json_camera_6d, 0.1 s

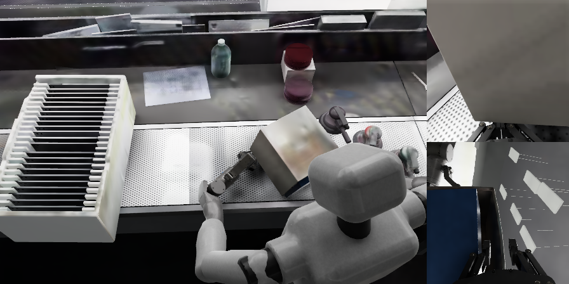R 392 108 1293, -96 -26 -11, 19 -31 -93, 26. L 171 46 1523, 66 -52 55, 67 74 -11, 0. Camera 1333, 0 -55 -84
{"right": {"position": [0.392, 0.108, 1.293], "rotation": [-0.213, 0.914, -0.346, 0.189, -0.309, -0.932], "gripper": 0.026}, "left": {"position": [0.171, 0.046, 1.523], "rotation": [0.343, -0.439, -0.830, 0.668, 0.736, -0.113], "gripper": 0.000}}

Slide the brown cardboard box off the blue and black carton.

{"right": {"position": [0.392, 0.107, 1.291], "rotation": [-0.205, 0.891, -0.405, 0.097, -0.393, -0.914], "gripper": 0.000}, "left": {"position": [0.171, 0.046, 1.523], "rotation": [0.343, -0.439, -0.830, 0.668, 0.736, -0.113], "gripper": 0.000}}
